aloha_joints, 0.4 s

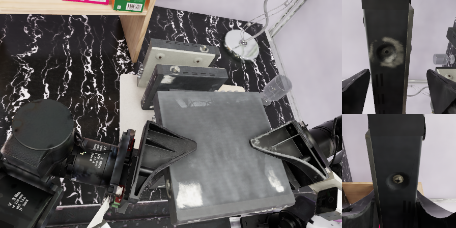R joints 25 42 34 10 -82 -88, 116 -66 339, -30 95 0, 0 0 100, 33. L joints -30 42 33 9 78 88, 113 60 331, -30 -95 -1, -2 1 -100, 72. Camera 5 202 697, 42 -33 -85, -14 -94 29
[-0.518, 0.740, 0.582, 0.165, 1.364, 1.534, 0.82, 0.435, 0.737, 0.595, 0.177, -1.431, -1.530, 0.37]

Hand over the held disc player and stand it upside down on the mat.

[-0.144, 0.622, 0.553, -0.115, 1.295, 1.429, 1.00, 0.330, 0.626, 0.714, -0.121, -1.202, -1.711, 0.00]
